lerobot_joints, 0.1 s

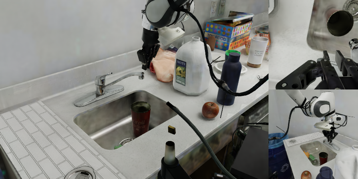R joints 3 11 -11 -120 4 141 -9, 614 -85 157, 17 -2 -98, 3 100 -2, 19. Camera 116 714 550, 50 -72 -47, -82 -57 0
{"j1.pos": 2.8, "j2.pos": 11.1, "j3.pos": -11.0, "j4.pos": -119.7, "j5.pos": 3.6, "j6.pos": 140.8, "j7.pos": -8.7, "grip.pos": 22}

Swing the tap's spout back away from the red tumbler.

{"j1.pos": 3.5, "j2.pos": 13.4, "j3.pos": -9.2, "j4.pos": -119.0, "j5.pos": 4.7, "j6.pos": 142.8, "j7.pos": -8.0, "grip.pos": 22}
